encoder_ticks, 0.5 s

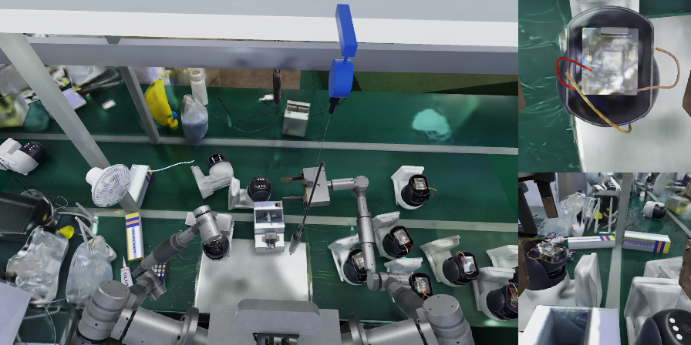R joints 136 -104 -62 -55 80 95 -90, 530 -47 304, -9 99 -10, 99 10 7, 77. L joints 50 103 -63 -116 -20 130 -56, 374 222 240, 22 2 -98, -11 -99 -5, 78. Camera -103 36 1376, 55 2 -83, 4 -100 1
3600,867,1345,1424,2954,3129,1023,77,2616,3222,1333,728,1817,3525,1410,78

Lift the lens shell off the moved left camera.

3613,845,1335,1435,2942,3099,1020,78,2643,3208,1331,788,1817,3440,1443,78
